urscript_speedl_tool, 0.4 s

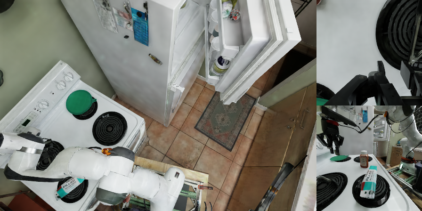R -643 992 113, -5 100 6, -90 -2 -43, 30. Camera 1159, 0 94 35, 100 0 0

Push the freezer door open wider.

speedl(in_tool([-0.087, -0.284, -0.134, 0.01, -0.29, 0.03]), a=5)
rq_move(165)
